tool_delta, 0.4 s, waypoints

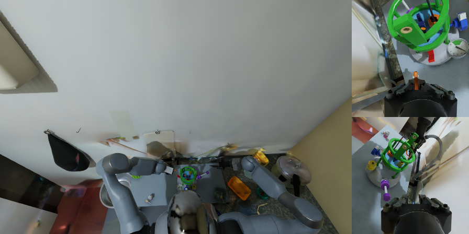R 279 1065 498, -75 60 28, -18 -60 78, 27. L -26 1163 493, 35 89 31, -30 41 -86, 11. Camera 1313, 0 72 70, 100 1 0

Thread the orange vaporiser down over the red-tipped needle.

R513552503494496465501 L511498453516517527489
